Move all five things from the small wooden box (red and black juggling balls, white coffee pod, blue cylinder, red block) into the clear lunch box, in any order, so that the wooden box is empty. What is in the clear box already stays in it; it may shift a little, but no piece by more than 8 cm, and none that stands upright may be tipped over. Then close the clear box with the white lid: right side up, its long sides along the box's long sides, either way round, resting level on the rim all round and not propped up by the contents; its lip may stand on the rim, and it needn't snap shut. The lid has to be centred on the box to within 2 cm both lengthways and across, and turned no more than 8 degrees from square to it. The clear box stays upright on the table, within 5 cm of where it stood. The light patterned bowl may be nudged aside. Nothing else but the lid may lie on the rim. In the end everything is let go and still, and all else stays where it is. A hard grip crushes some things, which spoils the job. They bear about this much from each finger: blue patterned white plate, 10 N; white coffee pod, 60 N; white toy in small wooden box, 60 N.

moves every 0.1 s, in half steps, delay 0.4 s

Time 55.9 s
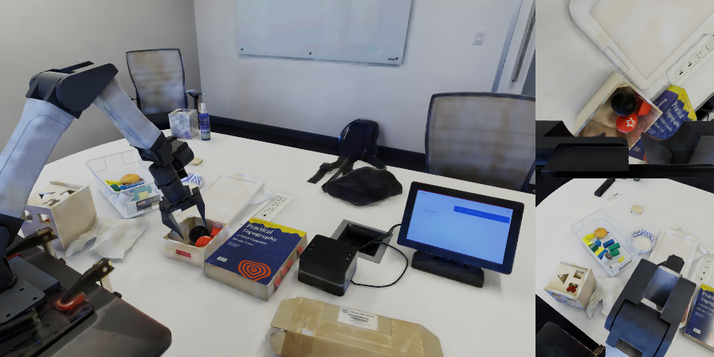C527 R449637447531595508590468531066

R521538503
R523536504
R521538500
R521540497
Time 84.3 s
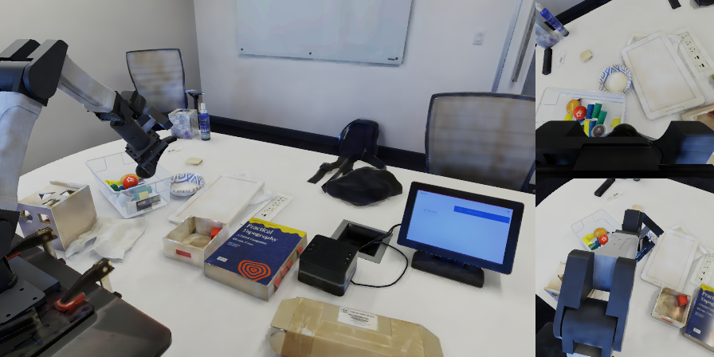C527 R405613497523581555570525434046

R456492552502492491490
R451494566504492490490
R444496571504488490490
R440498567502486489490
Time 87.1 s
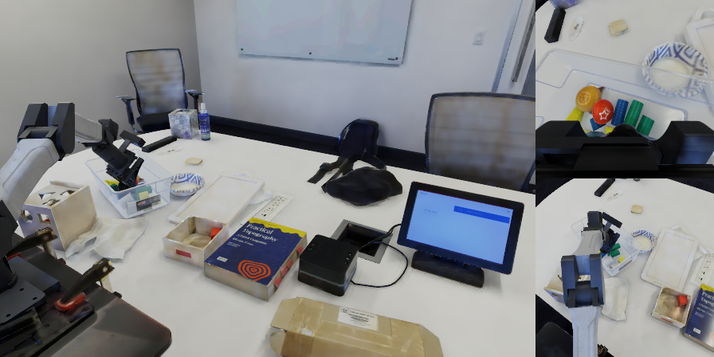C527 R375642525522579557583515447046

R500494521511500499490
R499494516508500500490
R501496511506500500490
hold
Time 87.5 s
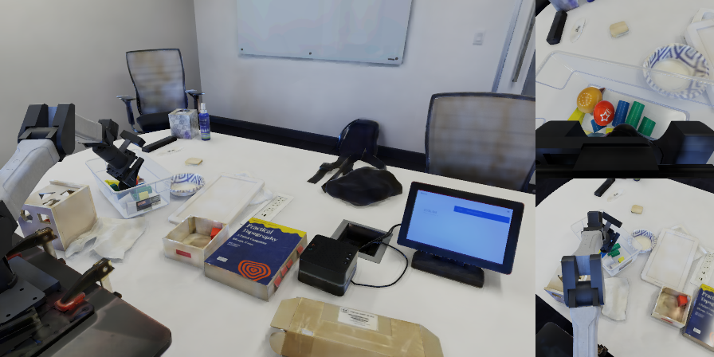C527 R375642526522579558583516447046

hold
hold
hold
R499498499500500500519
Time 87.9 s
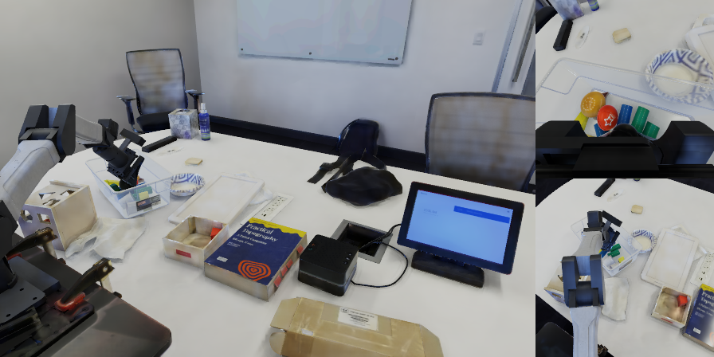C527 R375641529522576561583518448046

R499498499500500500519
R499498499500500500514
hold
hold
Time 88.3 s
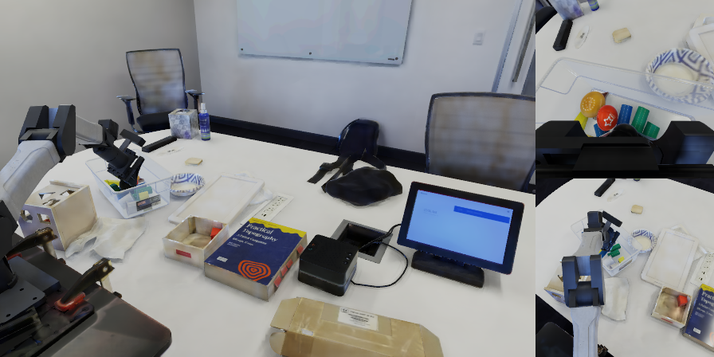C527 R375641529522576561583518448048

hold
hold
hold
hold
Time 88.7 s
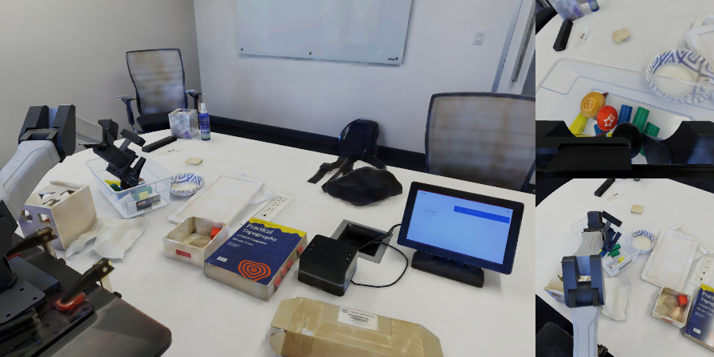C527 R375641529522576561583518448064

R512454492
R526408486
R528376484500496500500
R524338497506492503500
R518354510510492504500
R529362494507494504500
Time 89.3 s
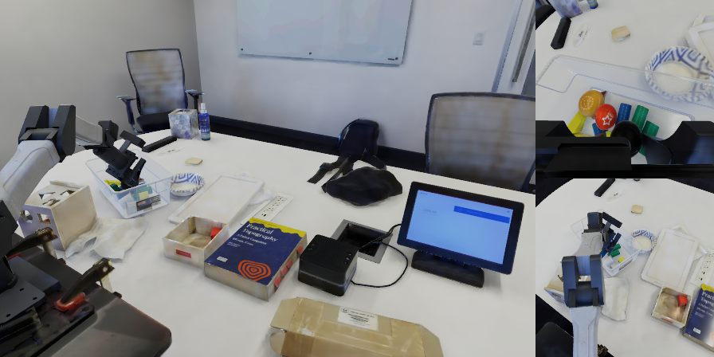C527 R375643527522577559583517447064

R540378471497496503500
R562394446493496502500
R579392436494496500500
R587414430493498499500
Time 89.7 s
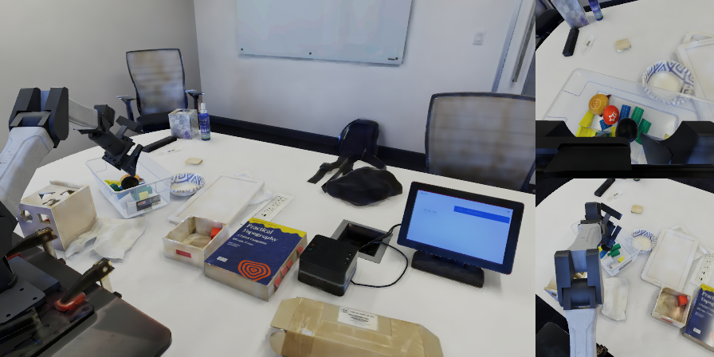C527 R376627527522575562584518449064

R584436436496498499500
R571458445496496499500
R564474444496494499500
R561476450496494499500
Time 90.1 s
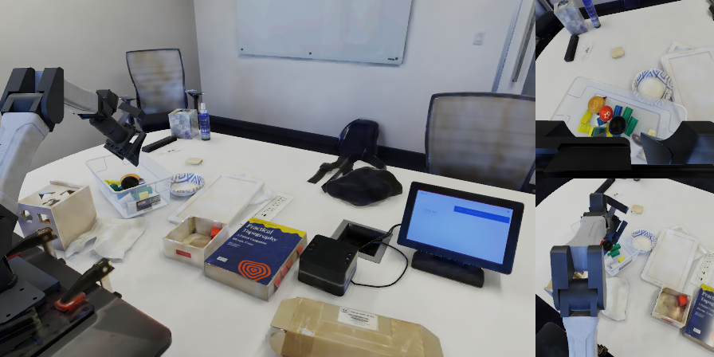C527 R384615519523577560584515448064

R561466456500494497500
R567456461503496497500
R572452462506496497500
R569454465506496497500
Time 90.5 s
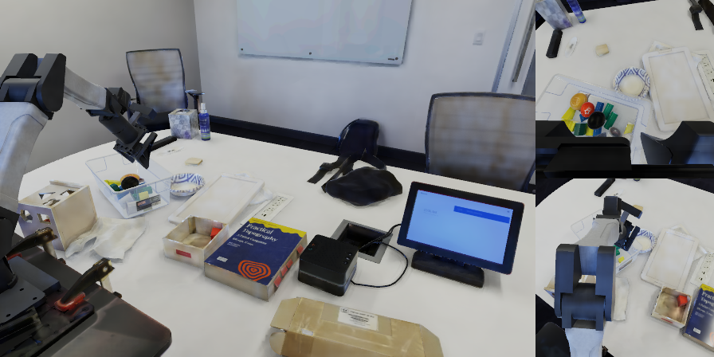C527 R396615508526581553584509446064

R572458462504496498500
R572460459503494497500
R567462458503494497500
R569464457503494497500
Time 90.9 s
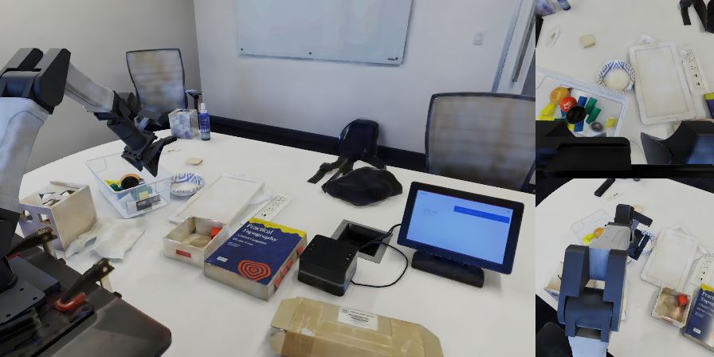C527 R406617498528583548583503445064

R570464458503494497500
R569464460503494497500
R570466458503494497500
R571466457503494497500
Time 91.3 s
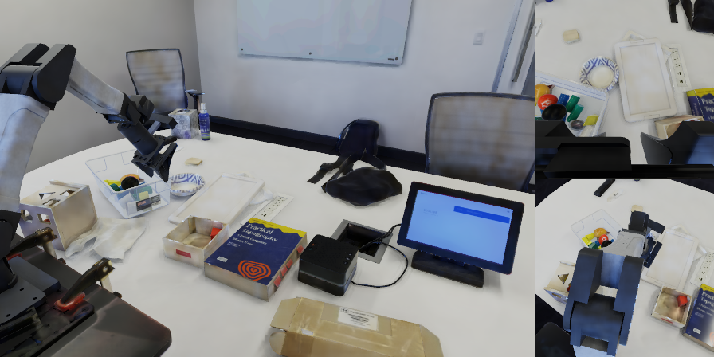C527 R416618489531585544583499444064

R569466457504492496500
R570468455504492496500
R570468455504492496500
R570470458504492496500
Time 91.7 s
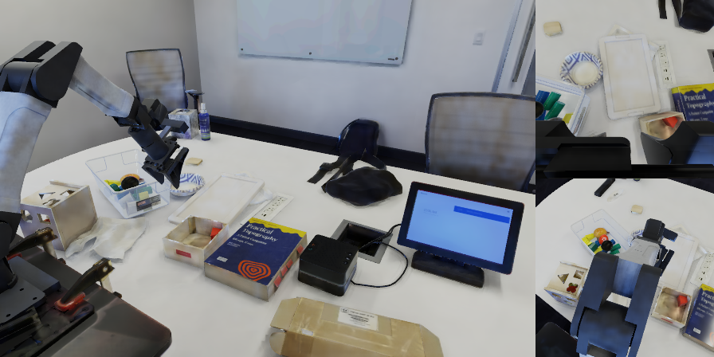C527 R427619480533586539582495443064

R571470457503492494500
R573472455503492494500
R570472455503492494500
R562486464504494496500
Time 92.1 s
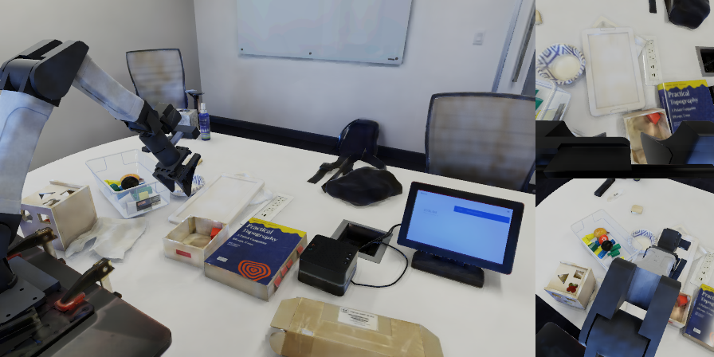C527 R437620470534587536582491444064

R551496473507494495500
R540504485508494497500
R532508491508494500500
R524512497507494501500
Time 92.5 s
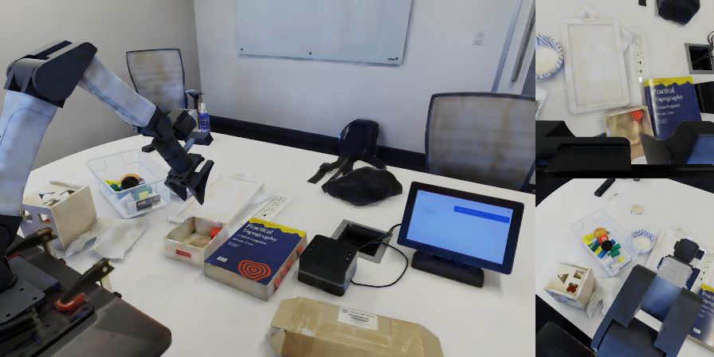C527 R448622461536588532582487444064

R518518500507494501500
R510528498503494503500
R505534494502494504500
R505534491500494506500
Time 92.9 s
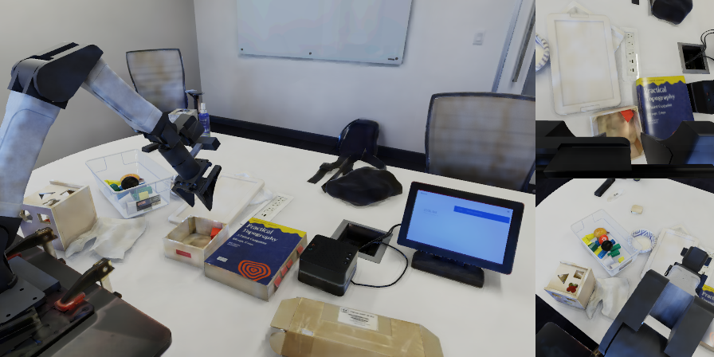C527 R453623457538587532581485444064

R507530493500496506500
R508528494502496504500
R510524495502496504500
R507520495502496504500
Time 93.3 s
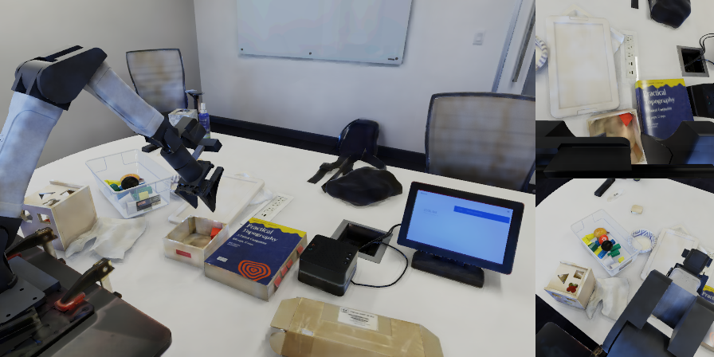C527 R455625458539586534582485445064

R505514494502496504500
R505512494502496504500
R505512494500498506500
R503512494502498507500
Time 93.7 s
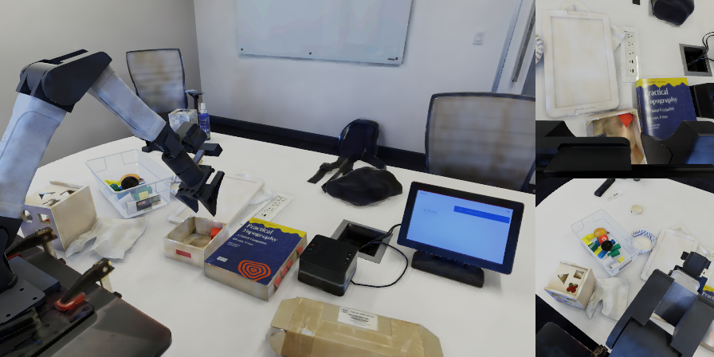C527 R455628457539586534582484445064

R503510494
R501504499
hold
R497500503
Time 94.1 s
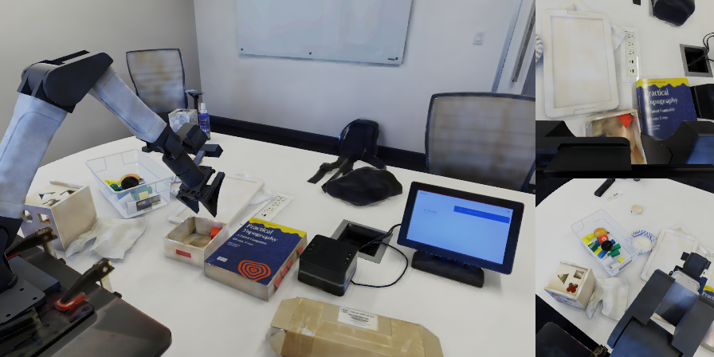C527 R456629457538586534583485446064

hold
hold
hold
R501516496499500499476
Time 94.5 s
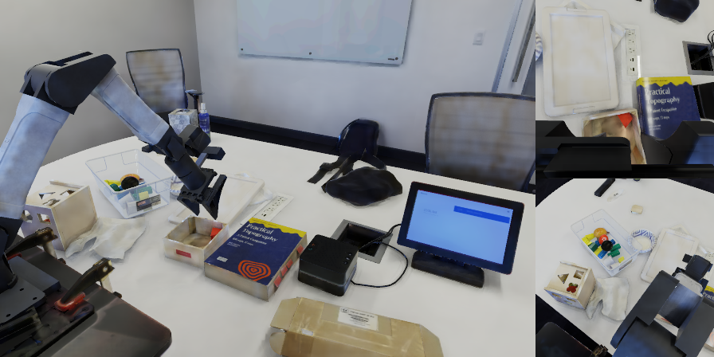C527 R456630456536586535583487446064

R502534491499500499476
R504546490499500499489
R504550487500500500509
R508542488
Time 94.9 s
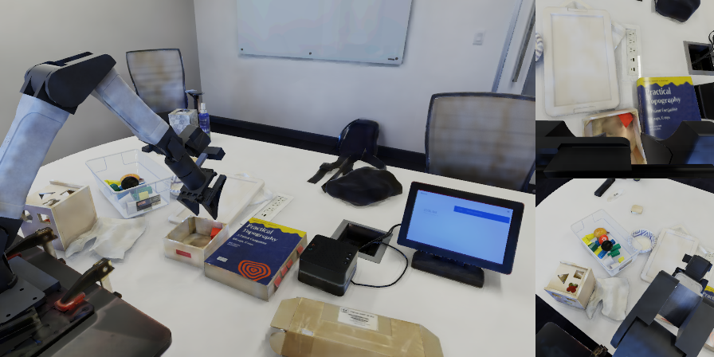C527 R456630456536586535583487446058

R510530492
R511522499
R509520502
R509522502
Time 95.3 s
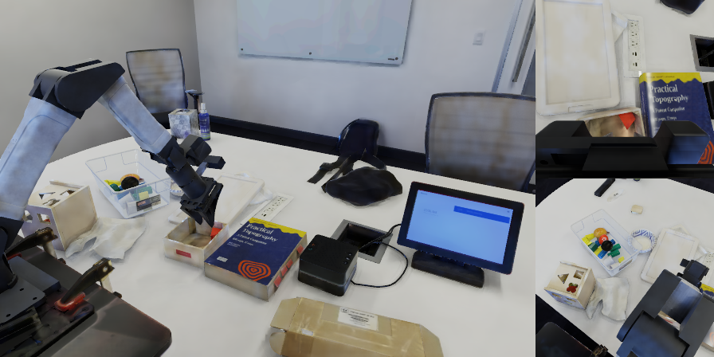C527 R456637455535587534584487447039

R508522500
R511520502503502497500
R514516505504502496500
R517514508505502494500
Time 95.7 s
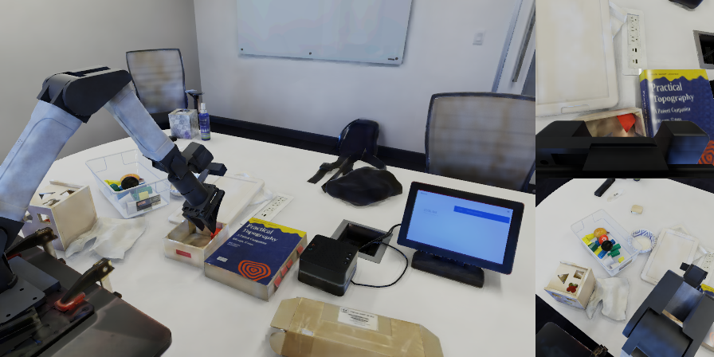C527 R456642455535587535584487447039

R519514509505500494500
R508502510504502493500
R495490512503504494500
R490478518505506494500
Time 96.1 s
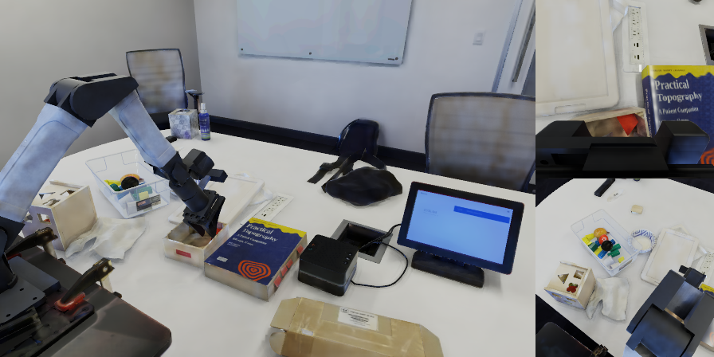C527 R456646454535587534584487447039

R487472518505506494500
R478474521505506494500
R477470522505506491500
R481468524505506491500
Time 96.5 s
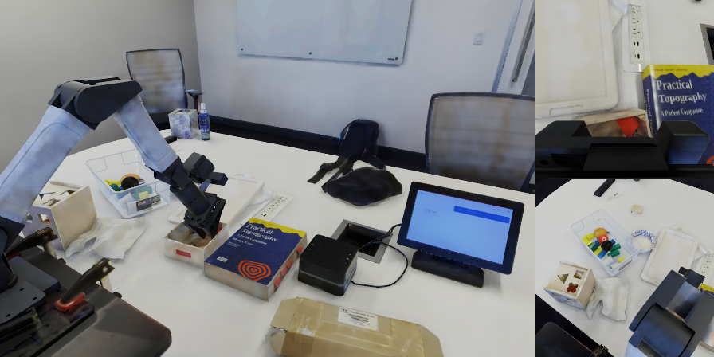C527 R457648454536587535584487447039

R486464525507506490500
R495448517505506491500
R503436508504506493500
R507406507507502493500
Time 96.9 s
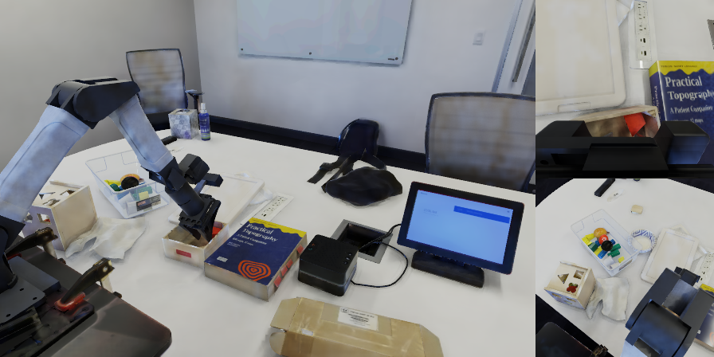C527 R452650455534587535584488447039

R506384503508498491500
R503378494511488485500
R499386489513478479500
R492408479513470477500
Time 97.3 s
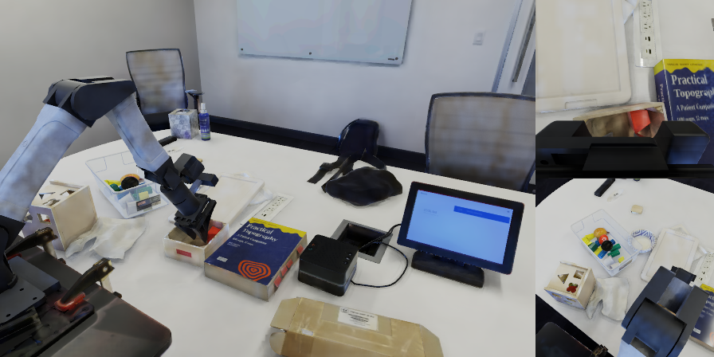C527 R450648456534587535584488448039

R492422482514464475500
R499430489516462474500
R507430498520462472500
R513444509517468475500
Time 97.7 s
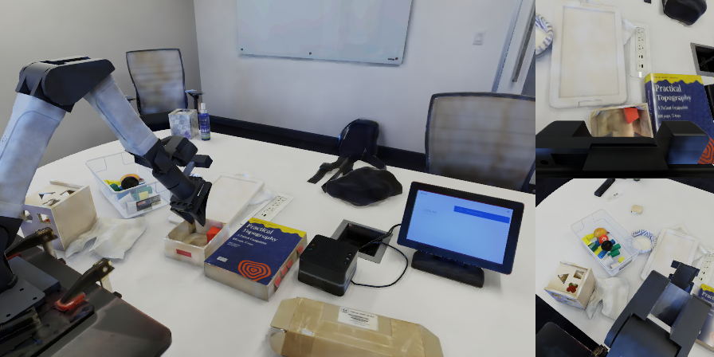C527 R449634454537583541587485452039

R515458516515474481500
R515468519512480484500
R512476514511484488500
R509486505507488490500
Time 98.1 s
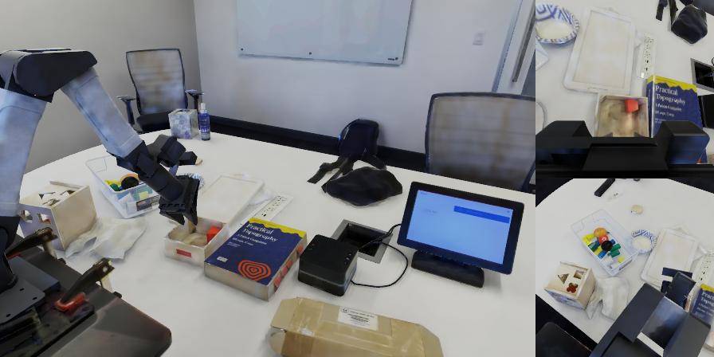C527 R446631448535580549592479468039

R506492503504488493500
R506494503503490494500
R504496501504494496500
R503496497
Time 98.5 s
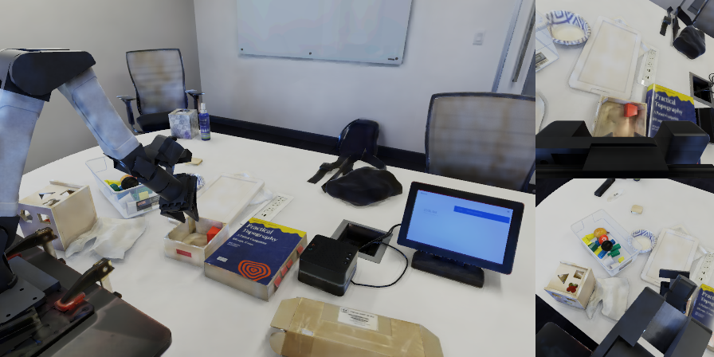C527 R447629450533576555594476477039

R501498496
R501498496
R503498497
R503498497
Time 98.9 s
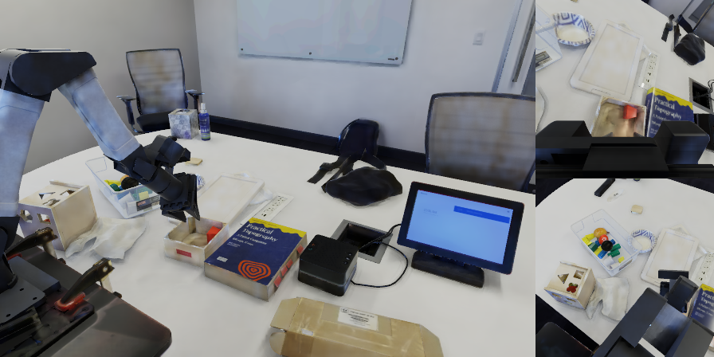C527 R447629450532575558595474481039

R503498497
hold
hold
hold
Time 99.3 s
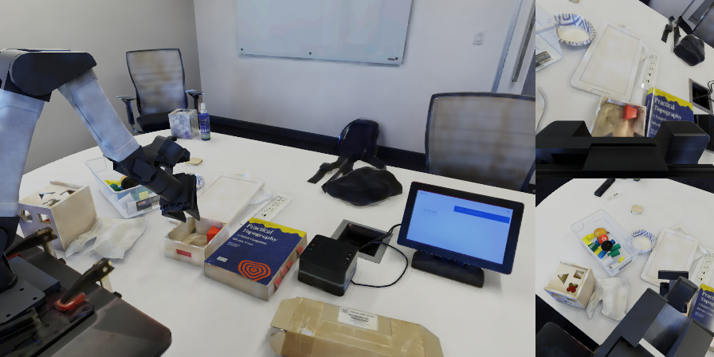C527 R447629450532575558595474481039

hold
R507496507493510502510
R514496515487520502510
R519498517483526504505
R523504516480530504500
R516518506476530505500
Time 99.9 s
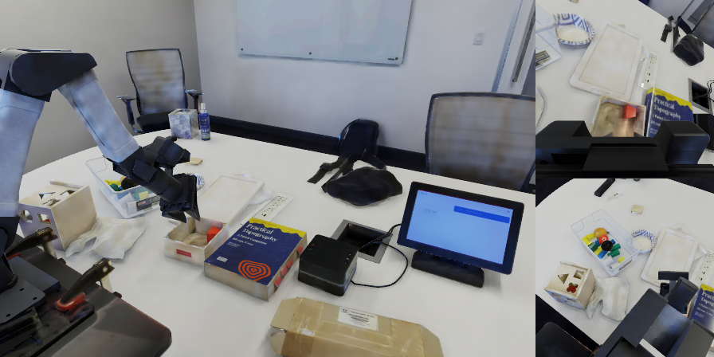C527 R448629450533574558594473481042

R513532498474532508500
R520540499479526505500
R527540503487522502500
R523538502490516502500
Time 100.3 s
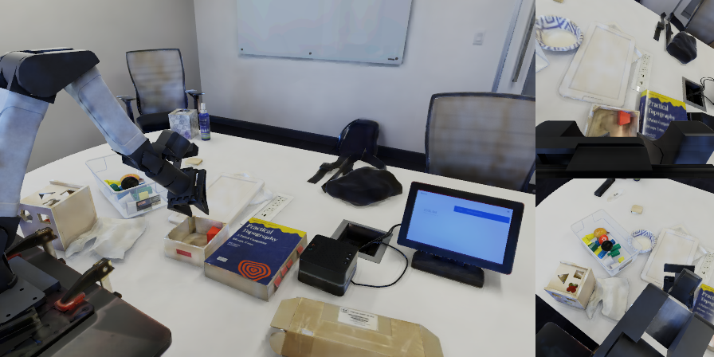C527 R452627454538575554592473473050

R520536499492512500500
R516528503493508499500
R516524506494506497500
R519520509497504497500
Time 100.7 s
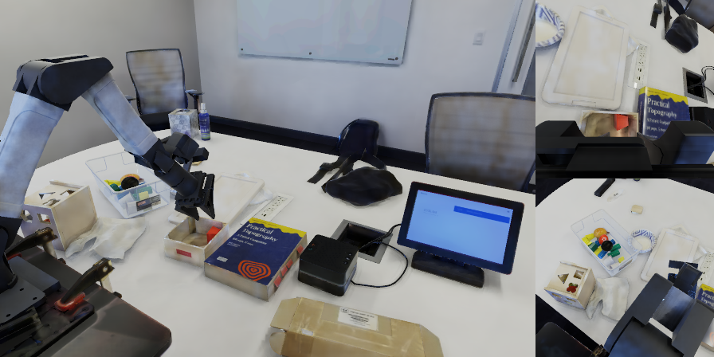C527 R456633456540579546590473467050

R519520512
R523516516
R526516518500502494500
R529514521
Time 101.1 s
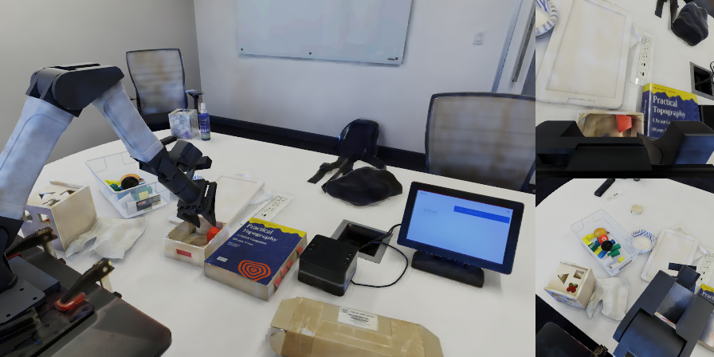C527 R456638456539581543591474467050

R529512521500502494500
R527512521
R525512520
R521510516
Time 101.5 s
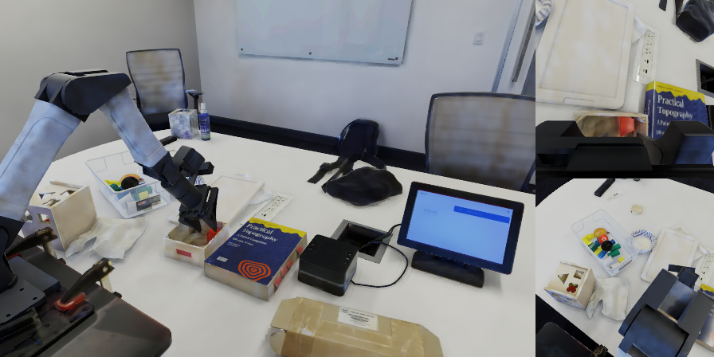C527 R456643457538582542591474468050

R516510512501500496500
R513510509500500497500
R513512509
R512516508
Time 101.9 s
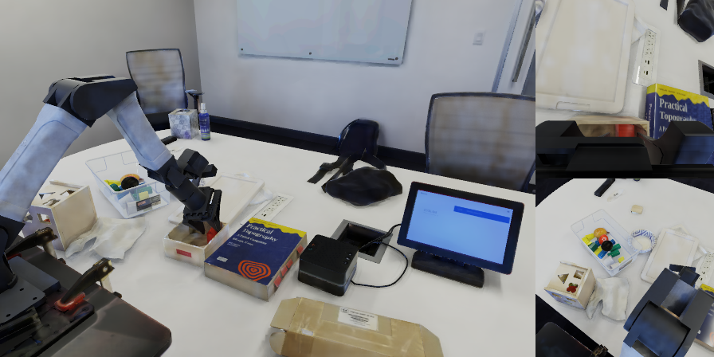C527 R458645458538582542591474468050

R513510509
R513502512
R515496513
R516496515
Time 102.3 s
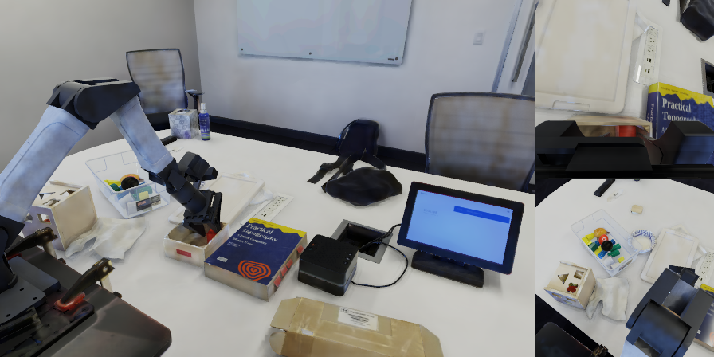C527 R458648458538583541591474468050

R515496513
R515496513
R513496509
R507498504
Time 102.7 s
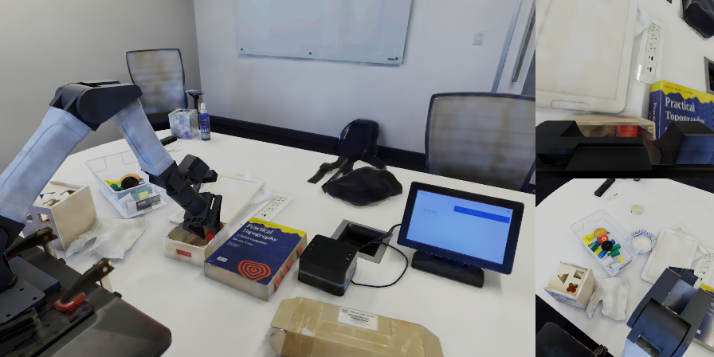C527 R458649458538583541591474469050

hold
R500504497
R500502497
hold
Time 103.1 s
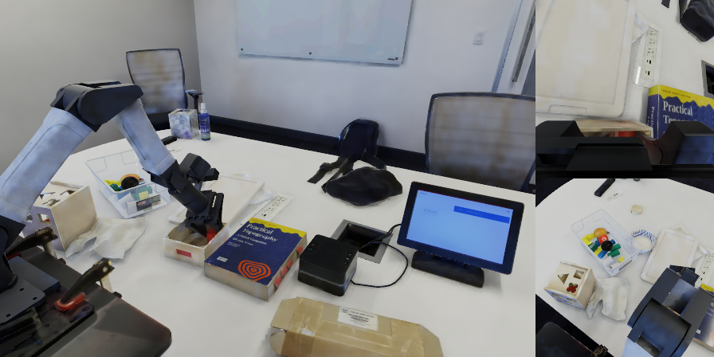C527 R460648460539582542591473468050

hold
hold
R501498499500500500460
R501498499500500500460
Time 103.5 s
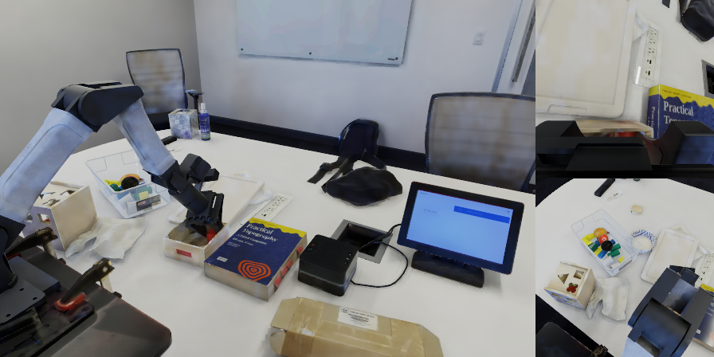C527 R459649460539582542591473468050

R501498499499500501464
R500500497499500501470
R500500497499500501470
R500500497499500501470
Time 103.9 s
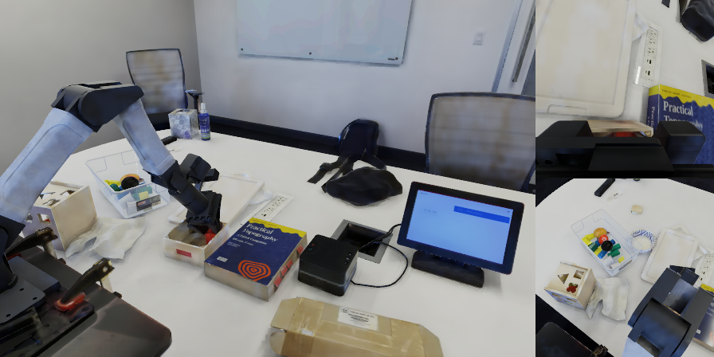C527 R460649460539582542591473468033

R498502496
R498502496
R498502496
R498502496
R498502496
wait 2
R497502497
R497502497
R497502497
R497502497
R497502497
R497502497
R490476493
R482450490
R477442490497500503490
R475438491500500503473
R480438504503500500473
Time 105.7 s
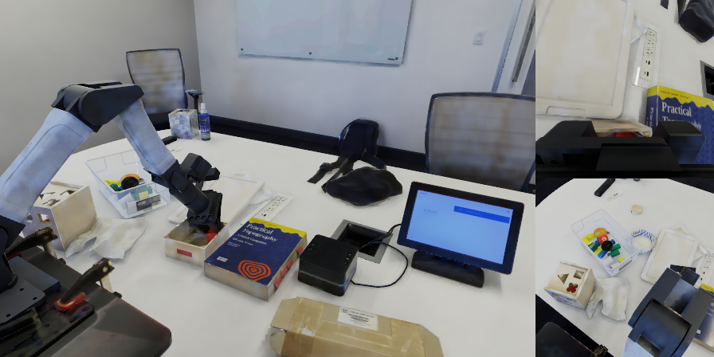C527 R460648460539582542591473468030

R481436510507500498473
R481432510507500498490
R482428505507502498490
R477416511508502497490
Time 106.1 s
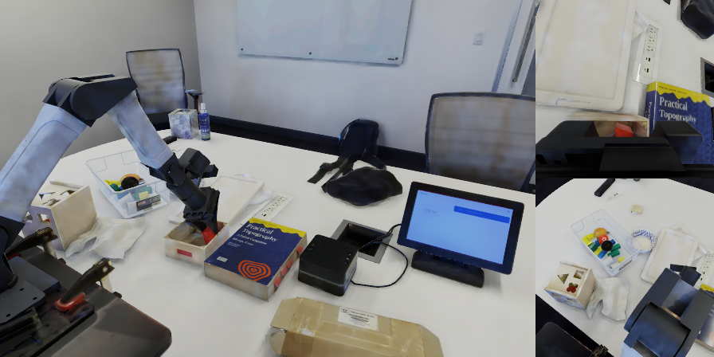C527 R458644457537584539592474469028

R470408516510504498490
R453396549512502495490
R440390578515500492490
R431402591514500491490
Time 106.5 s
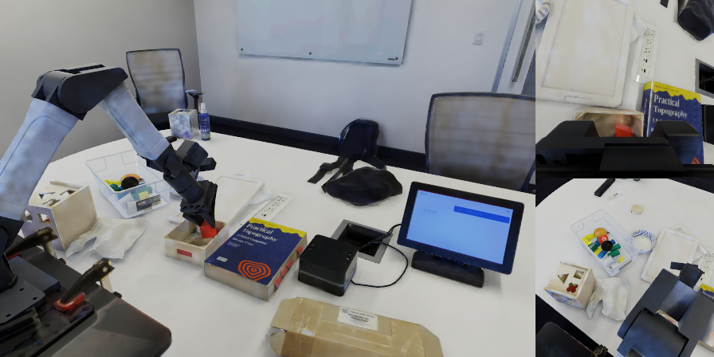C527 R457638455536585538592475469028

R435410593515500489490
R447418579515504489490
R447432571512506492490
R444440571510508492490
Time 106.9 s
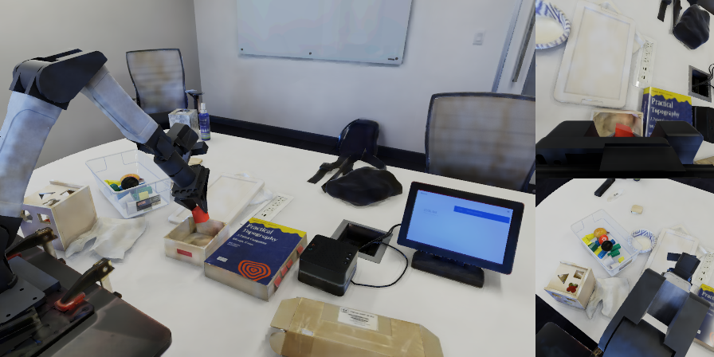C527 R450627461536584540592475470028

R446446569510506492490
R443452572510506492490
R441462568508506494490
R440470567507506495490
